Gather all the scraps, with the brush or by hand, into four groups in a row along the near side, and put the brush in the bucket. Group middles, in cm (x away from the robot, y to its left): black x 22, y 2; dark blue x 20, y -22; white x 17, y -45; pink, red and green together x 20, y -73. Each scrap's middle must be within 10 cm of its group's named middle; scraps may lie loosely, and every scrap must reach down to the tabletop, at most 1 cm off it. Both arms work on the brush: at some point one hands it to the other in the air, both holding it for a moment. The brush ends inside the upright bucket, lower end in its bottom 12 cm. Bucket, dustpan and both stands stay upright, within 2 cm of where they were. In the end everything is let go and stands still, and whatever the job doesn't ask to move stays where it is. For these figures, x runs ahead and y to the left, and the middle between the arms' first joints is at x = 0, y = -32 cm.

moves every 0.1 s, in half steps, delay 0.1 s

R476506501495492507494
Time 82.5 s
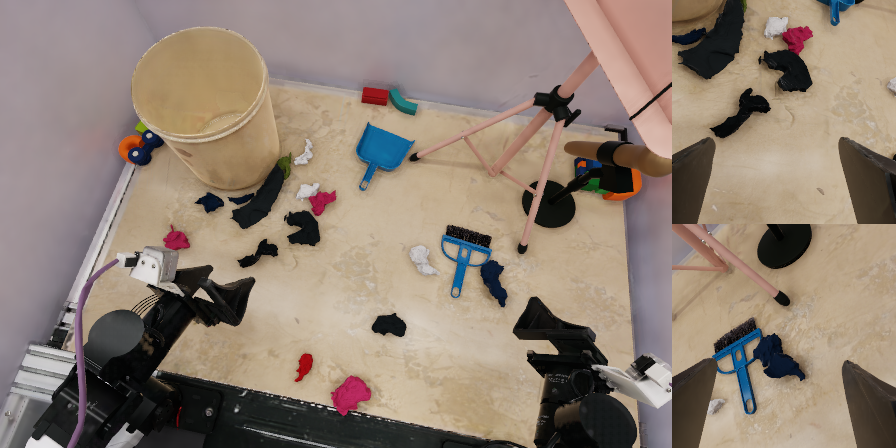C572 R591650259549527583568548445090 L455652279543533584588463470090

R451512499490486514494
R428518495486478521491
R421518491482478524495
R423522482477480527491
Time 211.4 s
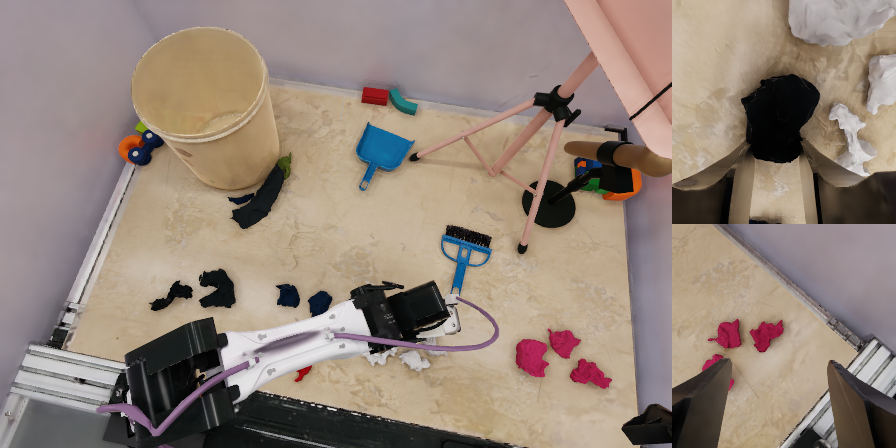C572 R611629222573548548554503416068 L523686258530595504515499401030

R453516544502476532492 L508402509
R446516539500474533492 L498390513503500493500
R442516536500476533492 L487380515503500493500
R449512530499478529493 L487386517503500493500
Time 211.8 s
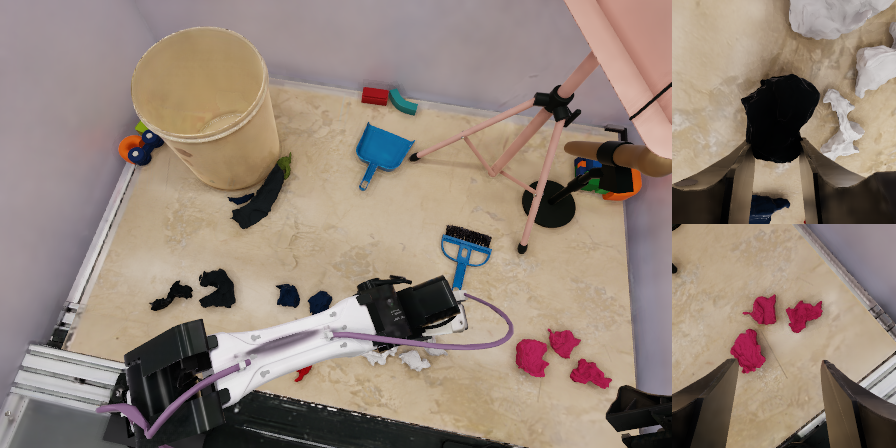C572 R605632228558558557564511424057 L524679259527596503515499401030

R447514531497476529500 L478382533504498489500
R450516524495480529500 L466392543502498491500
R444514527493478530500 L449398553501498494500
R440516526492476530500 L439410556500496492500
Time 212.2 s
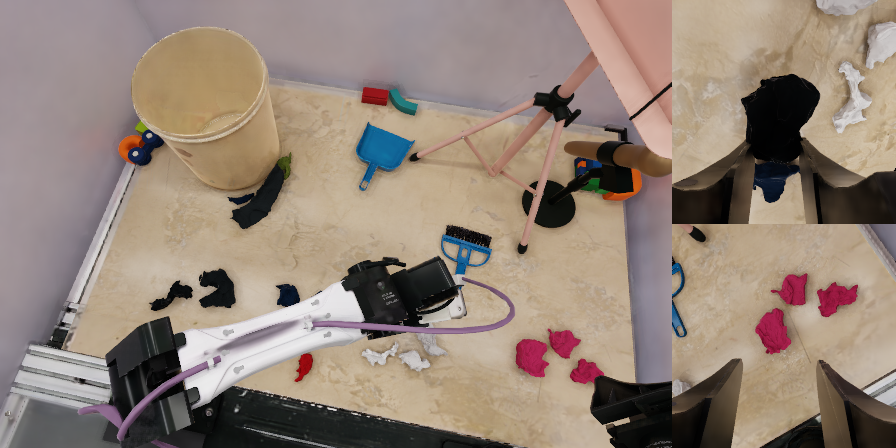C572 R598635233543566562570518431053 L520670264527596504517499402030

R441514521489478529500 L433422554502498489500
R442514517489482527500 L427432546502498489500
R457508510492488520500 L444450525502502491500
R457508510492488520500 L438462514501500496500
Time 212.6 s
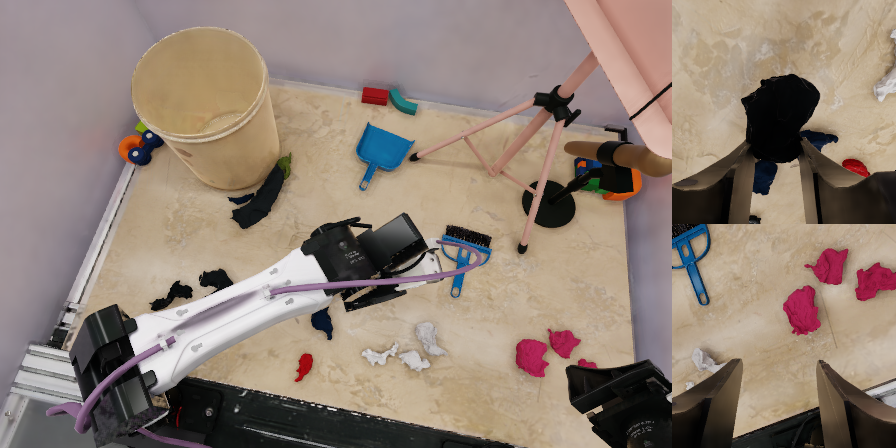C572 R591638237527573563576524440053 L510663274528596506523500403030

R457508508489488518500 L432468509501500496500
R455508509487486519500 L430468507499498494500
R449510510485484519500 L423462513502494491500
R452512507483488518500 L419460515504492489500
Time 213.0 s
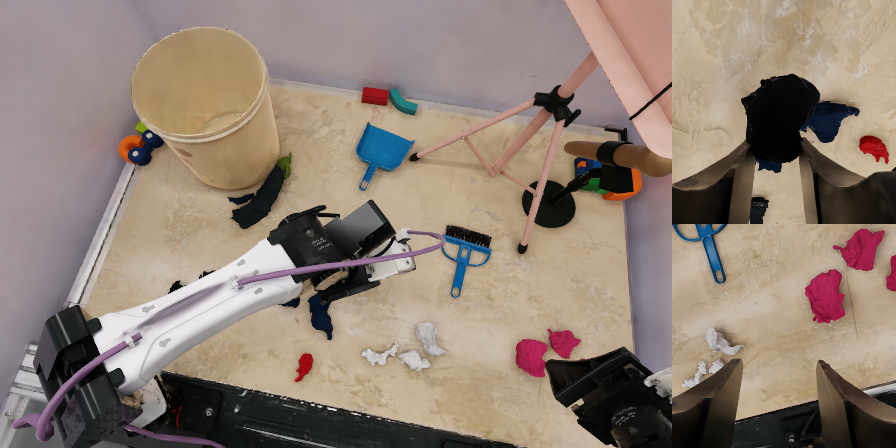C572 R585640239516577561579527445053 L499663277526596506526499403030

R454512505485490515500 L424466508502492491500
R456510502485490515500 L426468508504490489500
R462510501484492511500 L426470508504490489500
R461510499484492511500 L422474505504488491500
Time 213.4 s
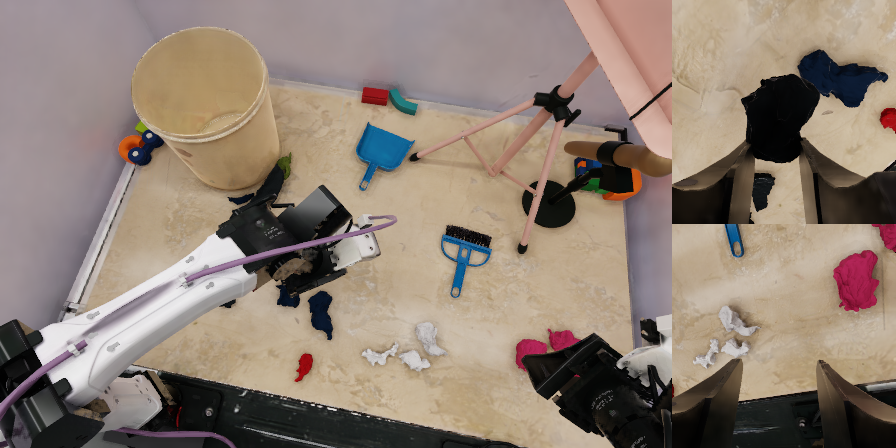C572 R578642241505582557581530450053 L486662279525596508533499406030

R457512500481490510500 L420474505506486491500
R457512500481492508500 L420478505506484491500
R461510499481492506500 L423482502504484491500
R459510500481492506500 L425486504504482491500
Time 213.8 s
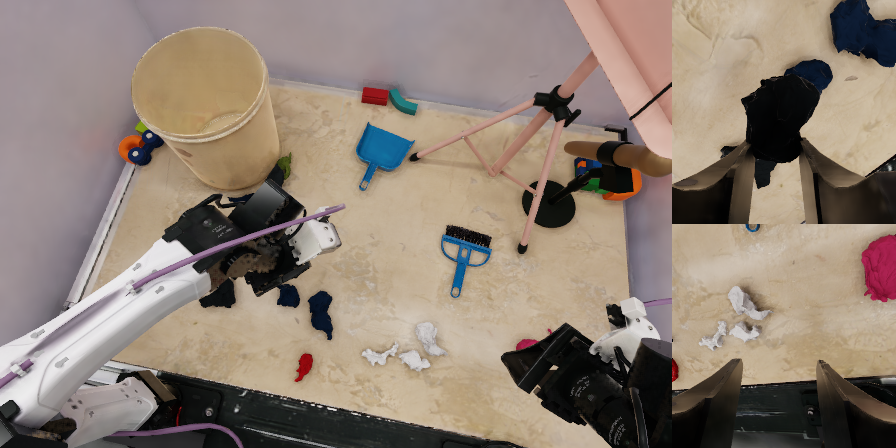C572 R571644242496586551584531454053 L471662280524596510543499410030

R459512498480494504500 L425488504506482491500
R463510497482494503500 L437490502506484491500
R458512496480494502500 L435490502507484493500
R455510496480494502500 L436490504507482493500
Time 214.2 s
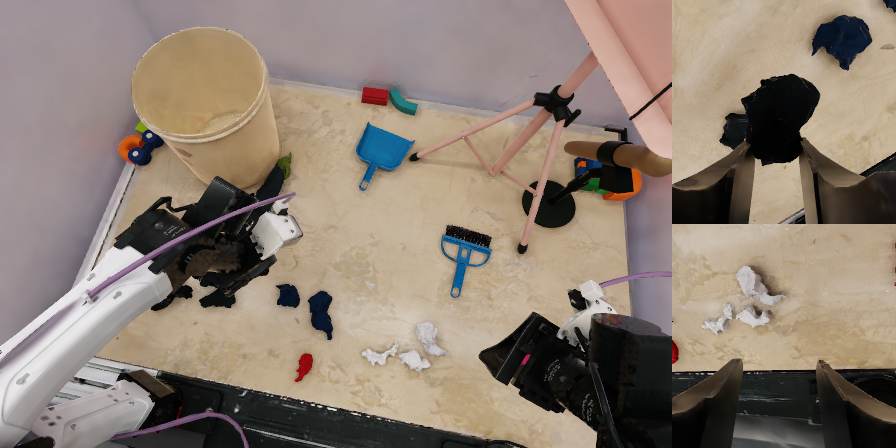C572 R564647243490590542586529458053 L458663280523596513554499416030

R463508497482494499500 L450490503507486493500
R458512496479494498500 L443492503507484493500
R455514496479494498500 L442492503509482492500
R440518495477490496500 L431494501507478493500
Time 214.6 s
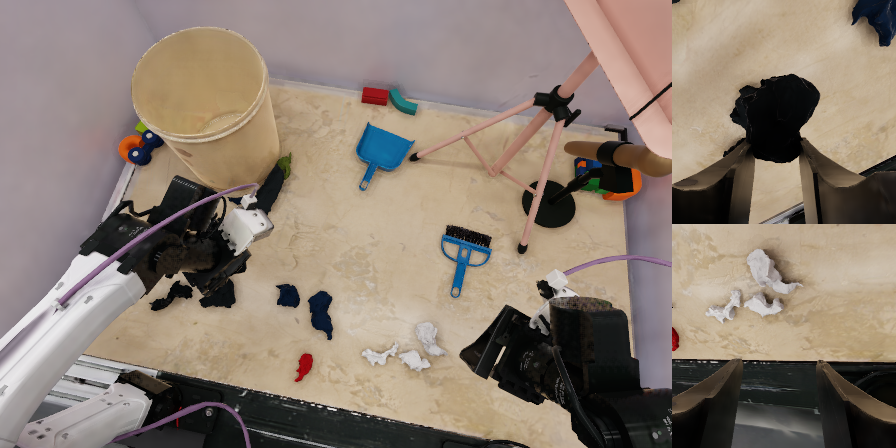C572 R557650244487593534588527461053 L447664280521596516563499423030

R432522495475488495500 L423492504509476492500
R430522497476490492500 L430492505509478492500
R427522500480492490500 L431494503509478494500
R425522500482492489500 L434494505507480495500
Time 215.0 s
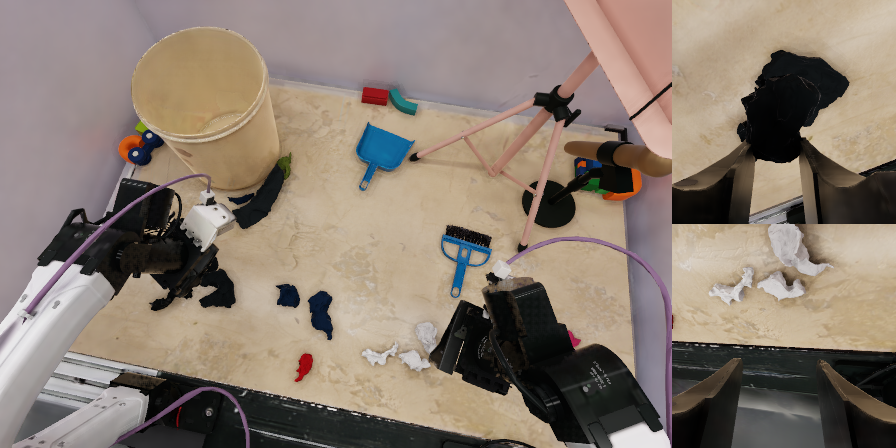C572 R545654243485597520592521467053 L434666280519596519575498434030

R421524503484494489500 L436492504509480494500
R446516504490498490500 L458490506509488494500
R443516503492498489500 L460494504509490494500
R441518501491498487500 L458496506509488496500
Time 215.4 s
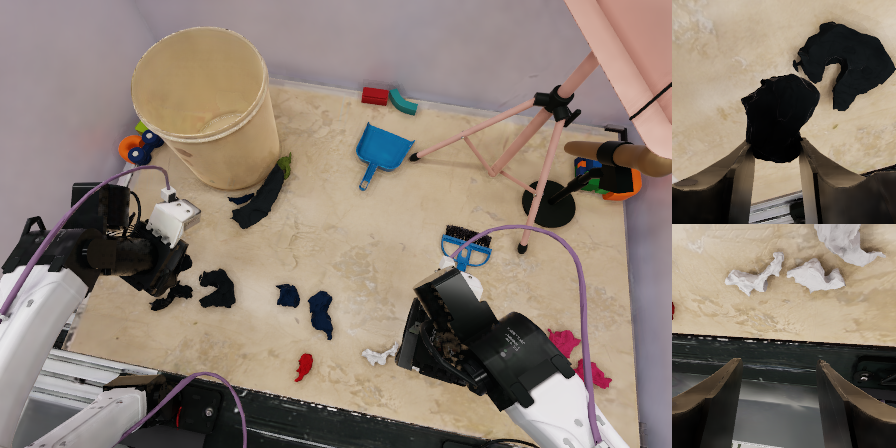C572 R533658243487599510595515472053 L423667280516596522584498445030

R447514500494498489500 L465496507509490496500
R438520498491496487500 L455506509509484496500
R440522495491498487500 L451518509509484496500
R449516498494498489500 L459518510507486497500
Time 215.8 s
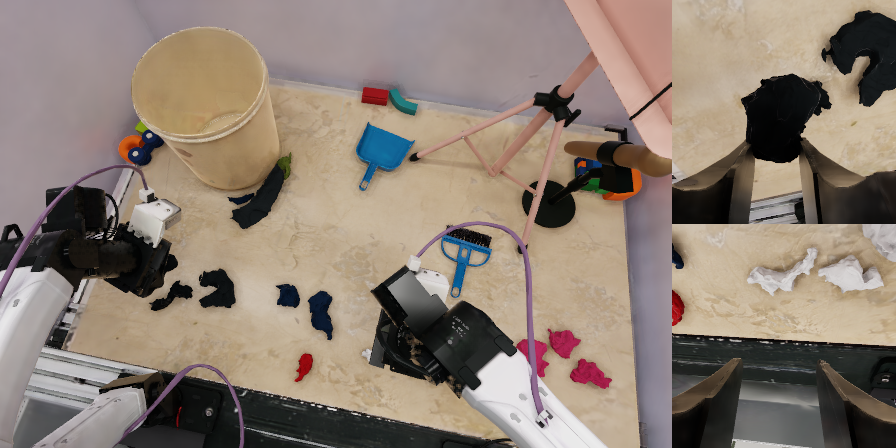C572 R524661243490599506596511475053 L415668279515596524588498453030

R442520493493498487500 L465532511507486497500
R440522493493500487500 L478540514510488498500
R448516494496500489500 L487536515510492498500
R441522489495498487500 L491538516510494498500
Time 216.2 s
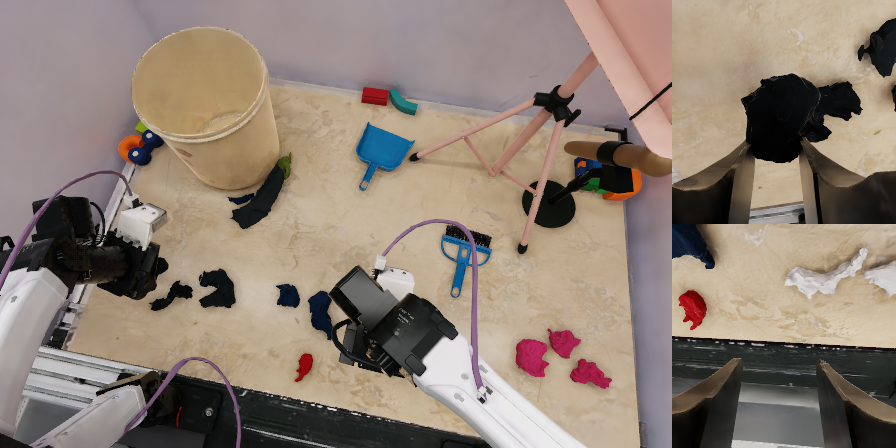C572 R512664243492600503597508478053 L409675278513596525592498462030

R442524487495500487500 L496538523510498498500
R448518492498500488500 L500532520510500498500
R445522488495500487500 L499528516508500498500
R453522487495500487500 L500518520510500498500
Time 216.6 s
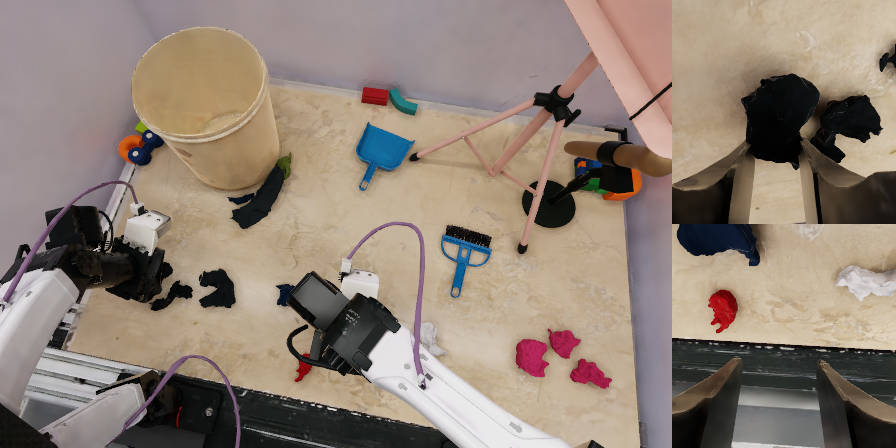C572 R502668242494600501598506480053 L409682278513596525593497463030

R451518489498502488500 L500514520510500498500
R473514487498500488500 L501508516510500498500
R483512485497502486500 L501500514508500498522
R488510490498502488500 L503494514508500498522
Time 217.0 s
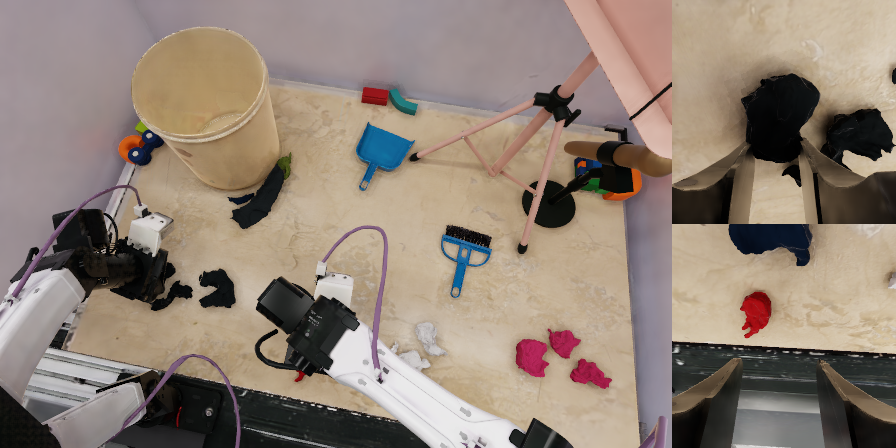C572 R493671242495600500598505481053 L408685279512596526593498463032

R486510490498502488500 L503492514508500498517
R491512485497500486500 L502492512506500497500
R497510484497500486500 L504492509506500497500
R499508486497500486500 L503492507
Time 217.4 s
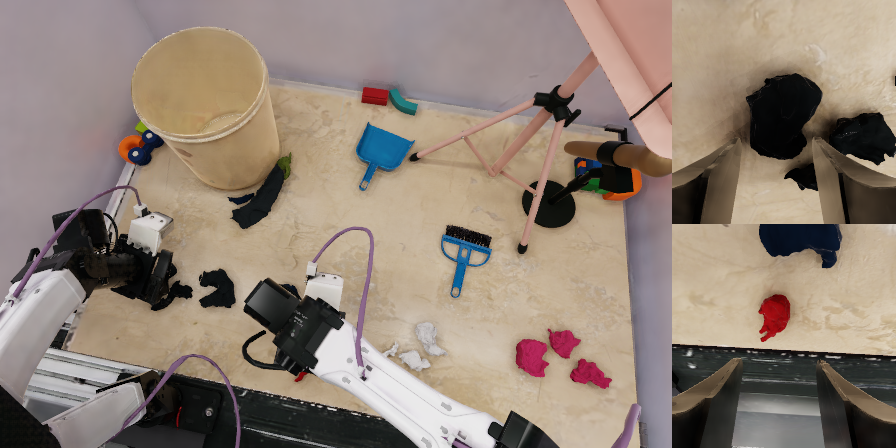C572 R488672242495600501598506481053 L408685280512595527593499463051

R501508485497500486500 L503492507
R502508487497500486500 L501492506
R501508485497500486500 L499494506
R506508487497500486500 L499494504
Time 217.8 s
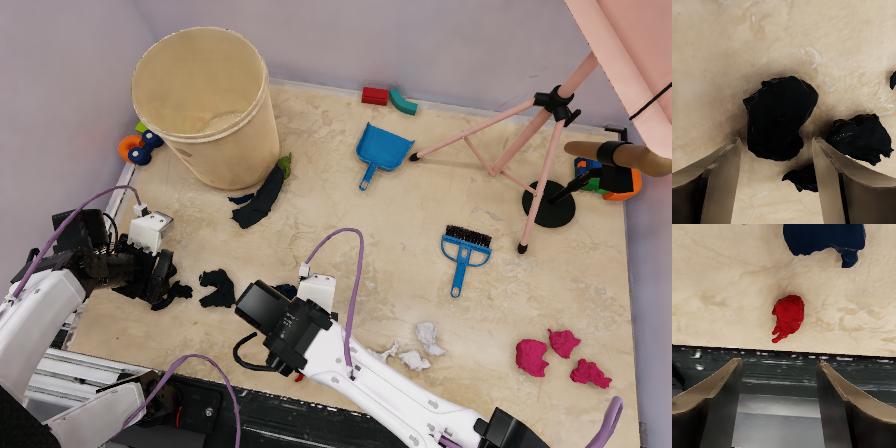C572 R485673242494600501598506481053 L409685280514595528593498463051

R511506486497500486500 L499494504
R516504487497500486500 L499494504
R518502488497500486500 L499496504
R518502488497500486500
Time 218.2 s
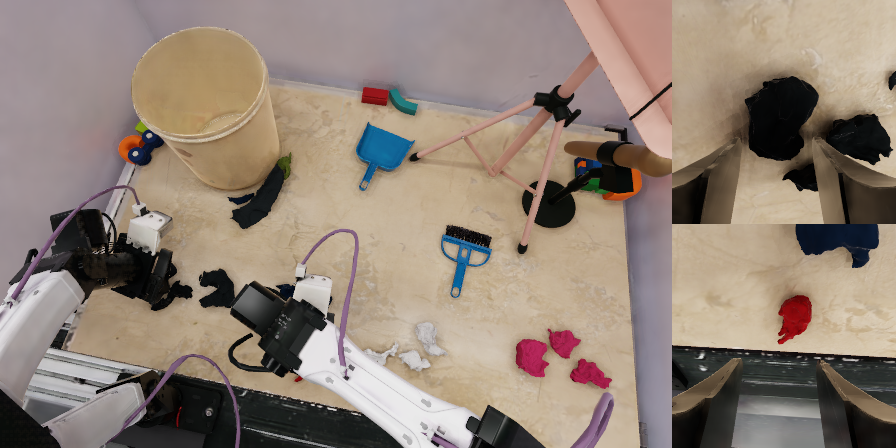C572 R484674242494600501598506481053 L409685280514595529593498463051

R518502486497500486500
R516504489497500486500
R514504489498500490500
R509502494499500494500
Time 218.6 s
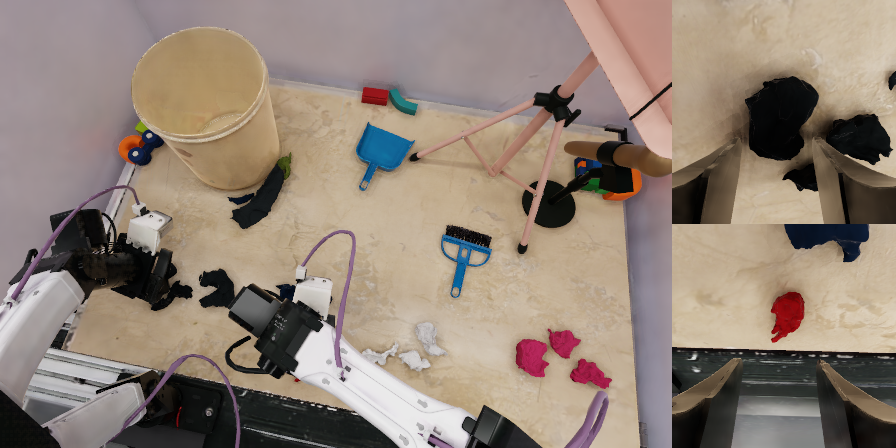C572 R485674240499600500598501481053 L409685280514595529593498463051

R506500499
hold
hold
hold
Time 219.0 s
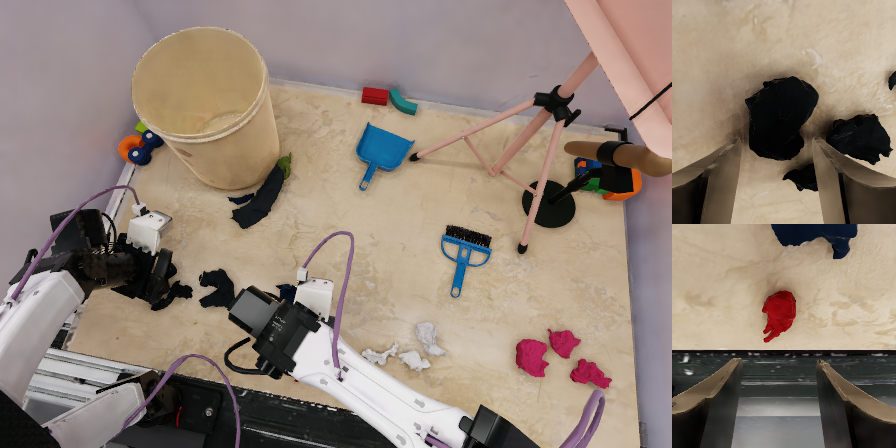C572 R486674240501600499598499481053 L409685280514595529593498463051

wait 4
R502516502
R504532501
R504548501
R503554504
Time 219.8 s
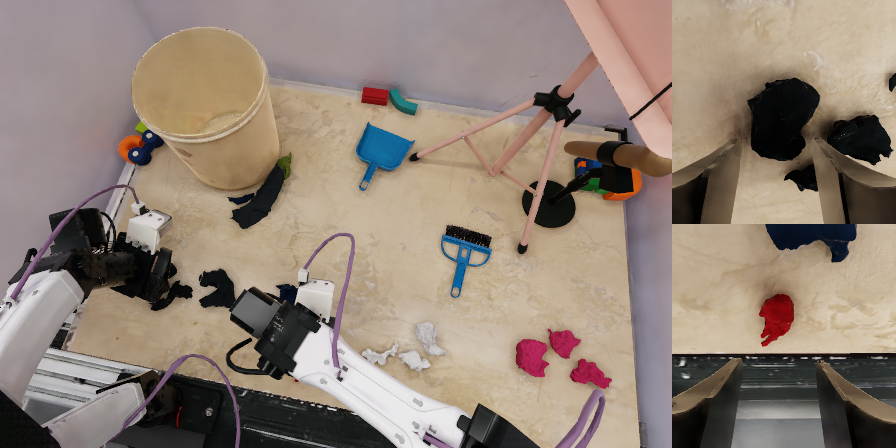C572 R487676239502600499598498481053 L409685281513595530593498463051

R495552507501500504495
R493554507501500504495
R493550505501500504492
R495544505500500502492
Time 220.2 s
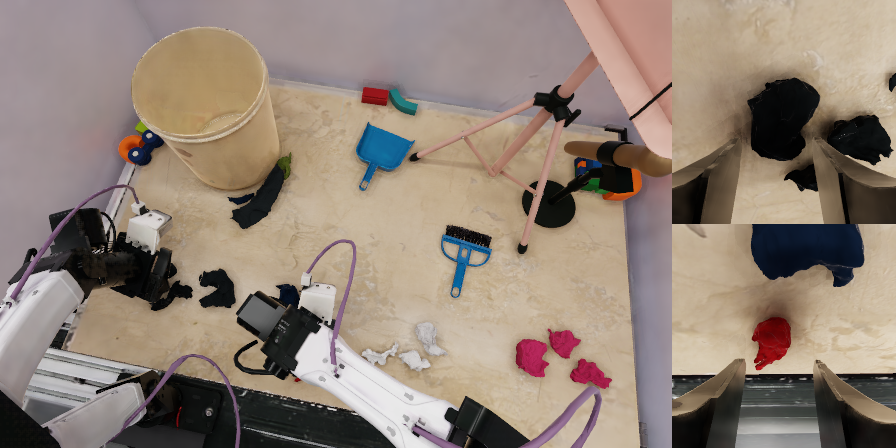C572 R488683239502600499598498481048 L409685281513595530593498463051

R495528505500500502492
R495518505500500502492
R497514505500500502492
R498512502500500502492
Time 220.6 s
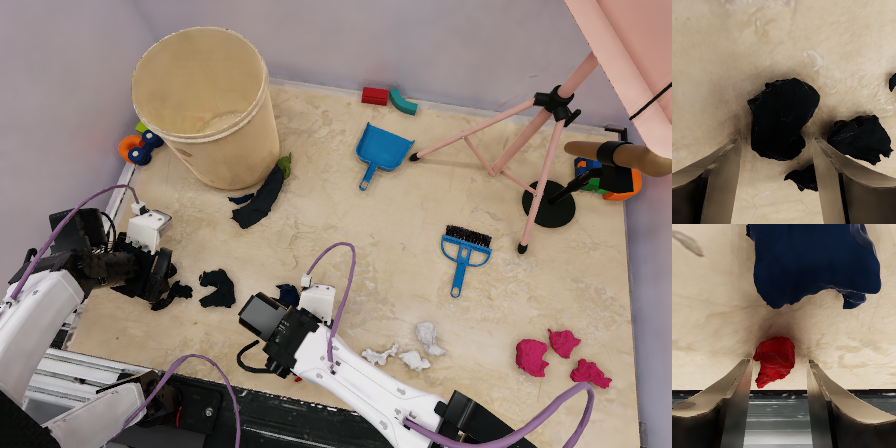C572 R487686239501600500598499481037 L409685281513595529593498463051

R500512502500500500492
R502510500498500500492
R502508500498500500492
R502504500498500500492
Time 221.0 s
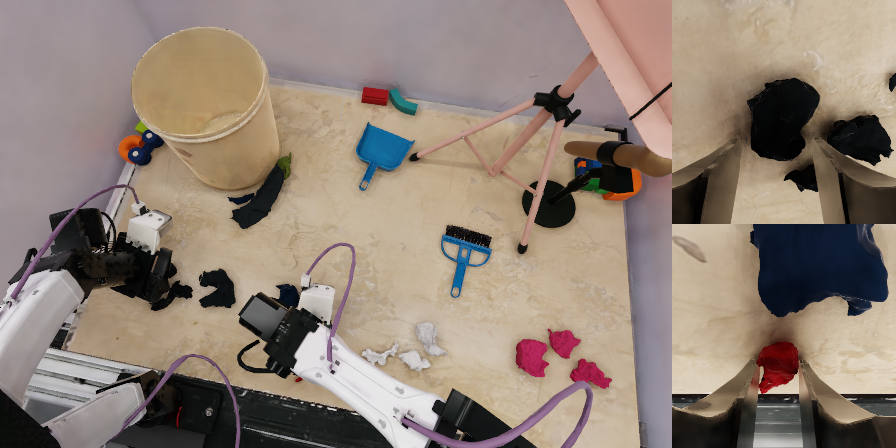C572 R487687240501600500598499481026 L409685281513595529593498463051

R502502500498500500492
R502502500500500500492
R502502500500500500495
R502502500500500500495
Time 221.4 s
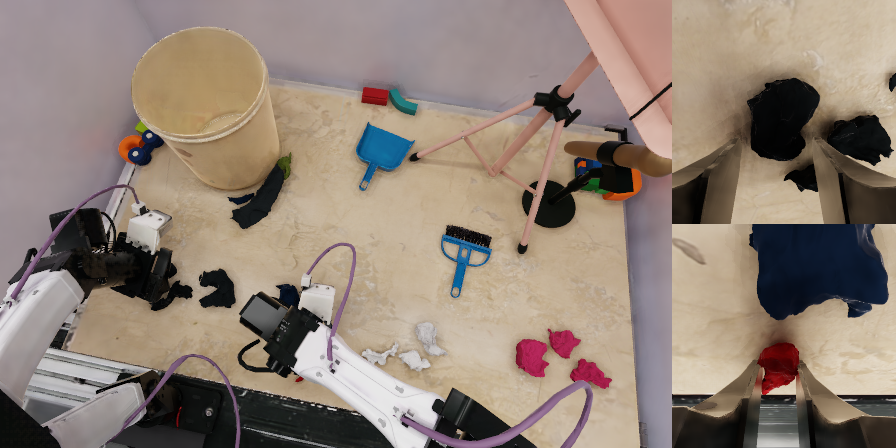C572 R487687240500600500598500481023 L409685281513595529593498463051

R502476500500500500506
R502448500
R502418502
R502388502
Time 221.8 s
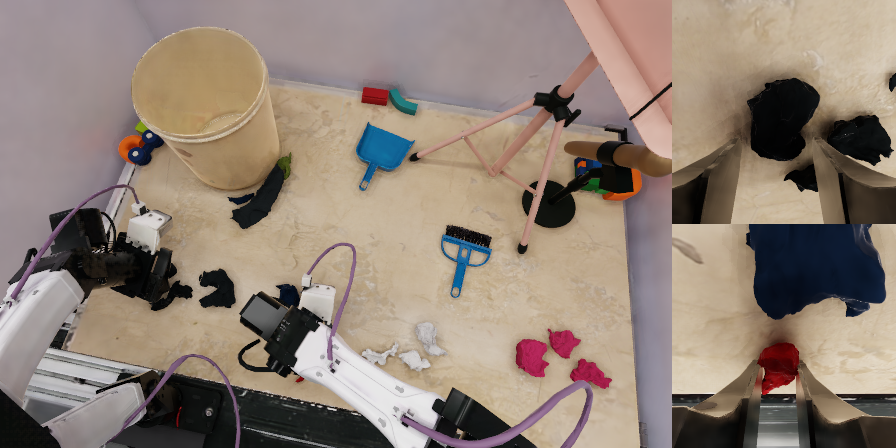C572 R487686239501600499598499481023 L409685281513595529593498463051

R510366508502504502500
R522354510502506502500
R550366519502510502500
R570384527502512502500
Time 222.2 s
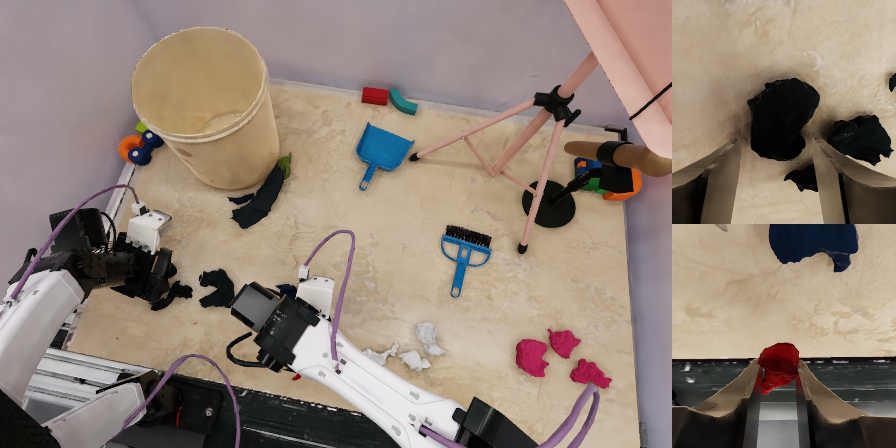C572 R487674242501600499598499479023 L409685281513595529593498463051

R583404531500514500500
R593428527500512500500
R596448520500510500500
R585462510500506500500
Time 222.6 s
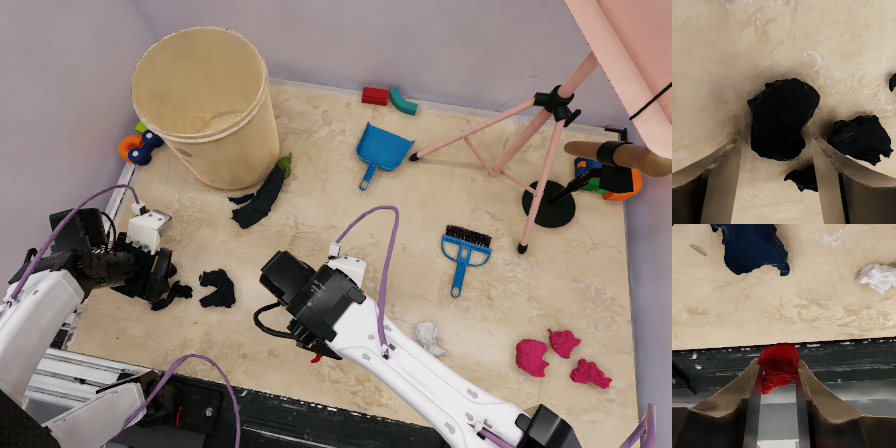C572 R498664249501600499595499469023 L409685281513595529593498463051

R586464502502506502500
R585466498503506504500
R566468494505504505500
R565466498507504507500
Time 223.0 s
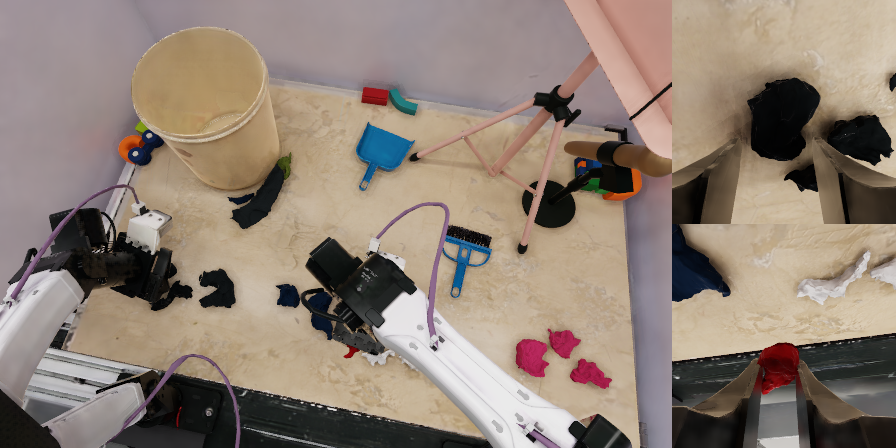C572 R512664250504600496593495463023 L409685281513595529593498463051

R565468498510504508500
R558474493507504507500
R568474491507506507500
R570474491507506507500
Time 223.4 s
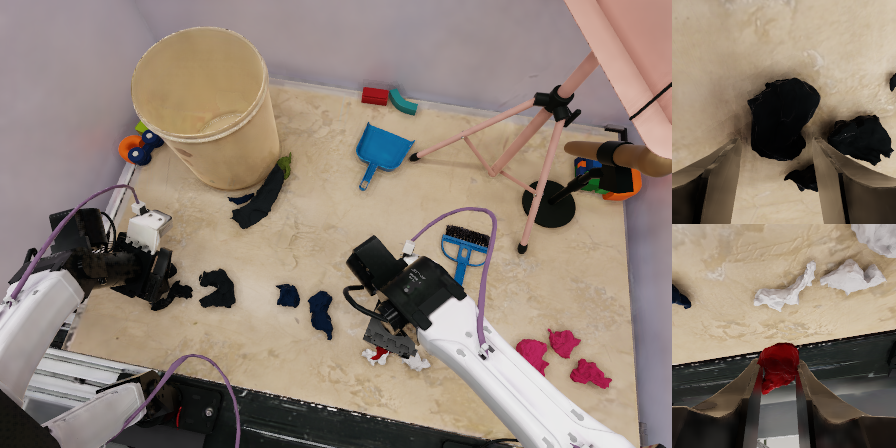C572 R523663249503600496591495459023 L409685281513595529593498463051

R565478488507504507500
R571478486507504507500
R572480484507502507500
R566484483507502505500
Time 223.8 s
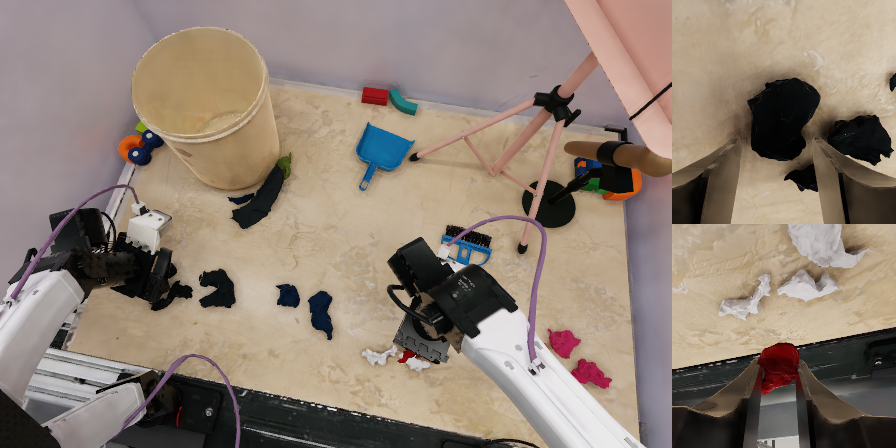C572 R535662247503600496588496454023 L409685281513595529593498463051

R570486483507502505500
R570490481507502505500
R556490483507500505500
R558492483507500505500
